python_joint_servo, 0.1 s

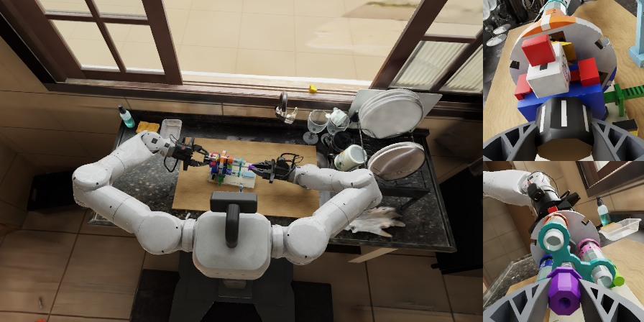R joints -2 -39 -53 -90 110 -38 58, 371 -61 109, 12 99 3, 92 -10 -39, 22. L joints -12 -25 39 -91 -55 -28 -51, 400 149 116, 2 -86 -51, -96 13 -26, 40. Camera -178 -25 1209, 47 2 -88, 6 -100 1
right.servo_j([-0.031, -0.679, -0.925, -1.567, 1.926, -0.656, 1.016])
right.gripper.move(0.022)
left.servo_j([-0.202, -0.444, 0.684, -1.583, -0.962, -0.491, -0.890])
left.gripper.move(0.040)

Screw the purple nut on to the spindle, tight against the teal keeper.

right.servo_j([-0.031, -0.686, -0.924, -1.570, 1.924, -0.659, 1.004])
right.gripper.move(0.000)
left.servo_j([-0.201, -0.447, 0.683, -1.587, -0.961, -0.490, -0.887])
left.gripper.move(0.000)
